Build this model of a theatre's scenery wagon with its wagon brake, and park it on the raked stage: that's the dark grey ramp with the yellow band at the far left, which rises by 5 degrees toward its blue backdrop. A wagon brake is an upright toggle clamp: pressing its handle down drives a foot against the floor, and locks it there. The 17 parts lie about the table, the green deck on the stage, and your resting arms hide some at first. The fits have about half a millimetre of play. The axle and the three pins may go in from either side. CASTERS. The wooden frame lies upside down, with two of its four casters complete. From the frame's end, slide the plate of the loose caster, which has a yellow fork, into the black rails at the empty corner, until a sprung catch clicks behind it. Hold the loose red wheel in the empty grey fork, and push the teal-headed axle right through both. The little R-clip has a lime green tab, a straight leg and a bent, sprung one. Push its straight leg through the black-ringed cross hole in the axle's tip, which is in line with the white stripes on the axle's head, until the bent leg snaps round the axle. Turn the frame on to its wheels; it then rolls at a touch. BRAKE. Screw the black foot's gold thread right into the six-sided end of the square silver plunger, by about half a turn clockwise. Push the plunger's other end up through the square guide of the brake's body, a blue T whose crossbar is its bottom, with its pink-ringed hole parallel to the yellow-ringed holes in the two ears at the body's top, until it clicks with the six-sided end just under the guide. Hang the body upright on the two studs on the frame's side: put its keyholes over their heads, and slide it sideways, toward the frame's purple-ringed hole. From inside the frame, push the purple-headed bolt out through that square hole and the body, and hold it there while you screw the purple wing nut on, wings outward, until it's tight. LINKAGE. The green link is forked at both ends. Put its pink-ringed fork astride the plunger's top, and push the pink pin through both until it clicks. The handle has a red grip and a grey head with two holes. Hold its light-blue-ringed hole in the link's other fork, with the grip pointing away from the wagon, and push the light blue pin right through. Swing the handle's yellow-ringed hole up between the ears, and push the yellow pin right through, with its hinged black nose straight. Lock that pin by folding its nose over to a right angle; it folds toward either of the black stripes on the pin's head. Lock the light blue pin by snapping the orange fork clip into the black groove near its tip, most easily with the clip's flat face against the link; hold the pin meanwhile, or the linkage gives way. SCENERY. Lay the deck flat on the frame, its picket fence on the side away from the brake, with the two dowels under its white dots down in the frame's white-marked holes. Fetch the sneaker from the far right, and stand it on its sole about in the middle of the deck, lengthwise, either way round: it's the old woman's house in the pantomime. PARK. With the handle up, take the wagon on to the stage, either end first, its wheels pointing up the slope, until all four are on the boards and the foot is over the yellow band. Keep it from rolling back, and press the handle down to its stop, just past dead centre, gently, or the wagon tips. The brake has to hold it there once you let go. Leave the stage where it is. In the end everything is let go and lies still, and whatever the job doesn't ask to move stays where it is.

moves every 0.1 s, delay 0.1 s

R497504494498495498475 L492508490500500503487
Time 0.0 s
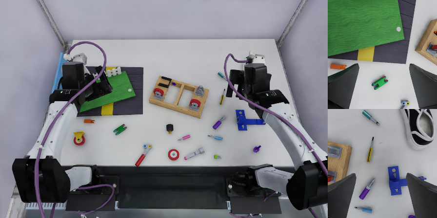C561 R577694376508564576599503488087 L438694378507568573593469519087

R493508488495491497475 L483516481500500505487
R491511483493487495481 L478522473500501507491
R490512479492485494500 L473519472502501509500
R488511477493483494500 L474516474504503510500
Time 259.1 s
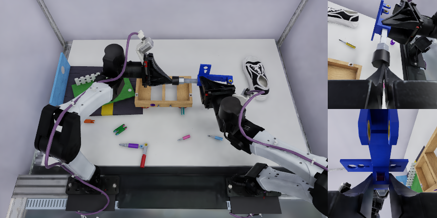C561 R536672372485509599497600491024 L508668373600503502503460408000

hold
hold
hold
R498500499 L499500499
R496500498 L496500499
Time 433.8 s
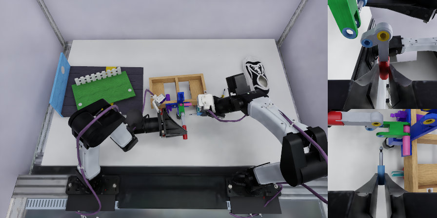C561 R539710360421560508491475596011 L522708341599501513504402481016

R497501500 L501503504
R497501501 L500504502
R496501501 L500503502
R496501502500502501490 L500503501
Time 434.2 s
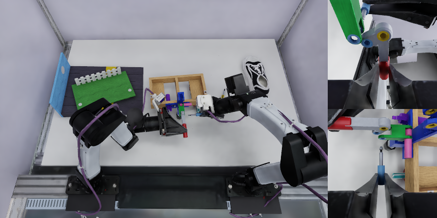C561 R538710359420560507489475596011 L522709343599501514504402481016

R496501503 L500503502
R497501503 L500504502
R497502501 L500504502
R497503500 L499504502
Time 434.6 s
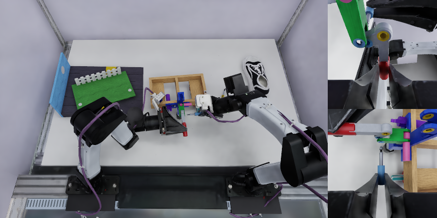C561 R536710360420559507490474596011 L522710345599502515505402481016

R498504500 L499503502
R499504501 L499503502
R501505501
R501505501
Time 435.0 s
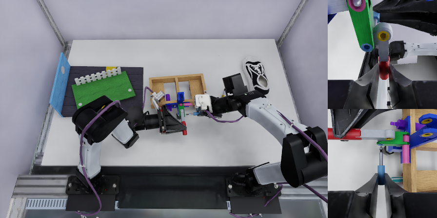C561 R536709359419559507490474596011 L522711346599502515505402482016

R501505501
R501505501
R502505500
R502506499
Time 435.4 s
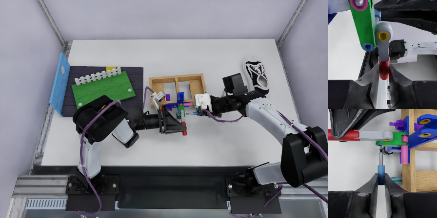C561 R535709360419558508490474596011 L522711346599502514505402482016

R502506499
R502505499
R501502500
hold
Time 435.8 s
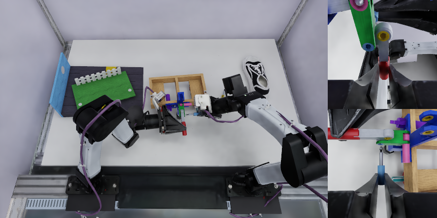C561 R536710360420559508491474596011 L522711346599502513505402482016

hold
hold
R499501499 L500498499500500499490
R497501499 L500497499499500498490
R497501499 L500497499
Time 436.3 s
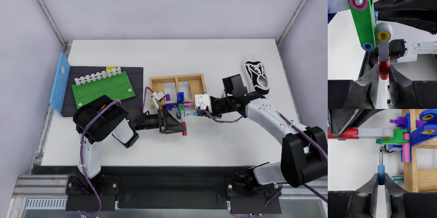C561 R536710360420559509491474596011 L522711346599502513505402482016

L500496499
L500496500
L500496500
L500496500
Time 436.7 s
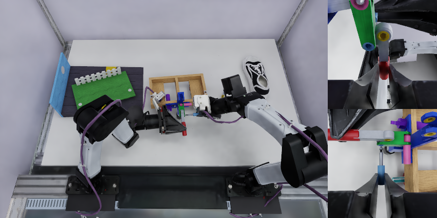C561 R535710359420559508491474596011 L522711346599502513504402482016

L500497500
L500497500
L500497500
L500497500
